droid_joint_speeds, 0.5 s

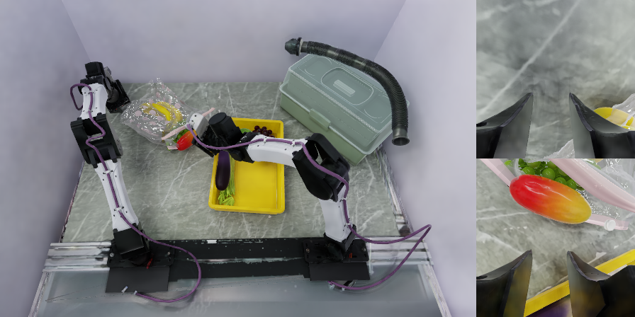R joints 50 117 79 5 -3 -20, 365 116 95, 51 67 -54, 86 -44 26, 38. L joints 17 148 135 -45 9 -13, 579 448 38, 55 0 -84, 39 -89 26, 40. Camera -206 22 942, 51 -2 -86, -2 -100 1

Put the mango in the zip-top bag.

[-0.01, 0.06, -0.04, 0.18, 0.03, 0.34, 0.57, 0.00, -0.01, -0.01, 0.00, 0.00, 0.00, 0.55]
